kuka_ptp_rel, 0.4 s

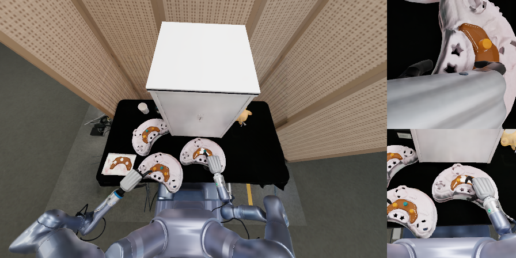R joints 19 -112 1 -87 -72 79 -38, 316 -114 77, 18 53 -83, 97 7 25, 69, tips 4 92 124, -6 148 141, -14 88 86, -30 82 72, -47 87 66. L joints -13 -85 27 -68 106 98 -3, 206 249 115, 1 -54 -84, 86 -42 28, 75, tips -14 92 132, -8 153 141, 8 84 88, 24 83 75, 41 91 65. Camera 222 -24 901, 37 -1 -93, 0 -100 2

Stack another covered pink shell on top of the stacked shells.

R: PTP_REL {A1 0.35, A2 -0.05, A3 0.23, A4 0.56, A5 -0.10, A6 -0.31, A7 0.61}
R: GRIP(24.2)
L: GRIP(80.0)
